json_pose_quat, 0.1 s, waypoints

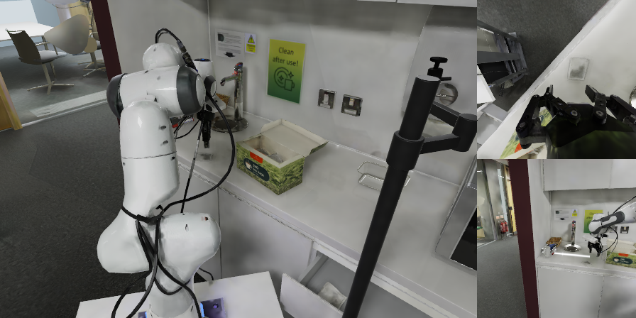R 148 642 104, 0 2 -100, 14 99 2, 80. Camera 88 -499 717, 14 84 -52, 99 -17 0
{"arm": {"position": [0.148, 0.642, 0.104], "rotation": [0.000, -0.070, -0.997, -0.011], "gripper": 0.080}}

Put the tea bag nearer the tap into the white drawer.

{"arm": {"position": [0.137, 0.678, 0.084], "rotation": [0.001, -0.098, -0.995, 0.001]}}
